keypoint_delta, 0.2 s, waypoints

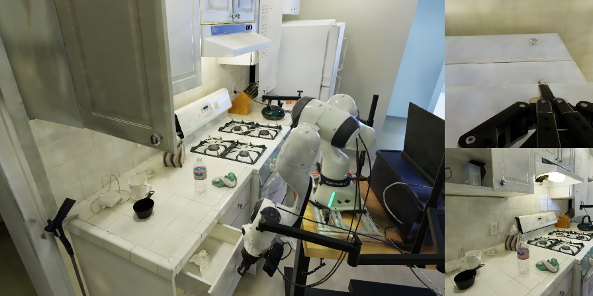R 78 918 747, -25 96 13, -47 -1 -88, 1. Camera 780, 0 43 90, 100 0 0

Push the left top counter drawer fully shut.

R432503528486496501491496509
